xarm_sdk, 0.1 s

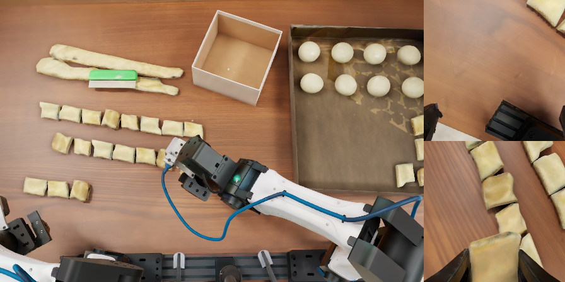R 217 80 102, 28 46 -84, 86 -52 0, 36. L 67 433 128, 17 8 -98, 50 -87 1, 94. Camera 38 27 919, 29 0 -96, -2 -100 -1
right.set_servo_cartesian([217.4, 79.8, 101.9, 179.7, -32.5, 59.1])
right.set_gripper_position(326)
left.set_servo_cartesian([67.2, 432.8, 127.6, 179.3, -10.7, 29.9])
left.set_gripper_position(850)

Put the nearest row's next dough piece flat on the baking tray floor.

right.set_servo_cartesian([218.0, 33.1, 90.5, 179.9, -30.1, 53.0])
right.set_gripper_position(314)
